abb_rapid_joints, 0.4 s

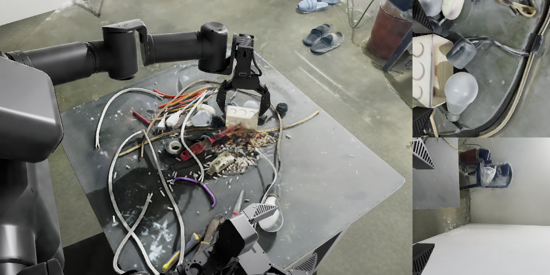R joints 7 -6 -11 -160 -18 73 3, 476 -225 232, 94 16 -29, 16 -99 -2, 108. L joints 104 157 114 -31 165 25 87, 604 239 33, -11 -18 -98, 86 -51 0, 108. Camera 183 -428 897, 26 57 -78, 92 -40 1
T_ROB_R: MoveAbsJ [7.3,-6.3,-10.9,-159.7,-17.6,73.4,3.1], vmax, fine, tool0;
T_ROB_R: g_MoveTo 107.8;
T_ROB_L: MoveAbsJ [104.0,156.7,114.1,-31.1,164.7,24.6,86.8], vmax, fine, tool0;
T_ROB_L: g_MoveTo 107.8;

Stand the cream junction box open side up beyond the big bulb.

T_ROB_L: MoveAbsJ [104.4,157.0,113.9,-30.8,164.4,24.7,86.2], vmax, fine, tool0;
